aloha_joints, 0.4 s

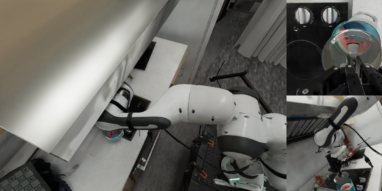R joints 20 35 -13 -75 8 109 6, 712 124 336, 0 0 -100, -1 100 0, 11. Camera 410 357 1065, 24 -51 -83, -90 -43 0
[0.341, 0.607, -0.234, -1.310, 0.138, 1.902, 0.101, 0.13]

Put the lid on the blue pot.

[0.341, 0.599, -0.234, -1.325, 0.138, 1.909, 0.098, 0.00]
